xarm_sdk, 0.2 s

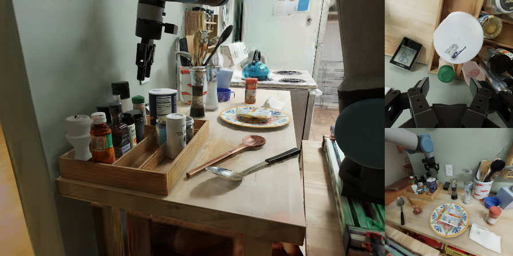R 633 -6 196, 14 9 -99, -41 91 3, 64. Camera 128 645 311, 44 -84 -34, -89 -46 0
arm.set_servo_cartesian([633.0, -6.2, 196.0, 178.4, 9.8, -156.3])
arm.set_gripper_position(637)

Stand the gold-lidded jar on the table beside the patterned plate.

arm.set_servo_cartesian([633.5, -6.2, 197.4, 178.4, 9.5, -156.2])
arm.set_gripper_position(638)
